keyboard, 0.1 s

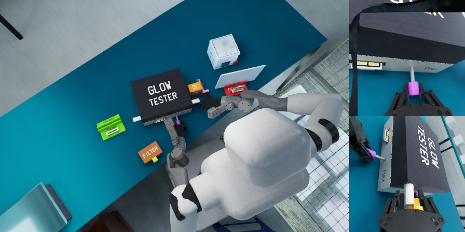R 124 1151 410, -87 45 20, -21 -71 67, 39. L 33 1233 314, -1 60 80, 88 -37 28, 22. Camera 1263, 1 96 27, 100 -1 0

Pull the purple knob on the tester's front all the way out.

L> d1 s2 x18
